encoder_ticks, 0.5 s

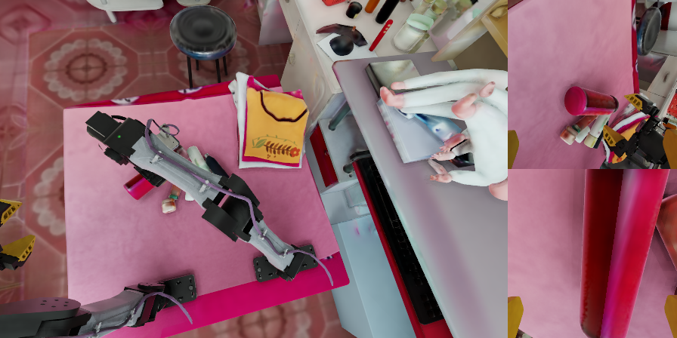R joints 45 135 130 -73 4 99, 365 157 110, 19 10 -98, -79 -57 -21, 93. L joints 66 100 88 -84 49 3, 236 409 204, 66 -37 -65, 61 -24 76, 93. Camera 87 -19 776, 29 -17 -94, -22 -97 11
2555,3580,3523,1215,2089,3169,93,2794,3181,3048,1089,2606,2081,93

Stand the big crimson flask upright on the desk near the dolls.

2560,3616,3576,1146,2067,3229,93,2794,3181,3048,1086,2606,2081,93
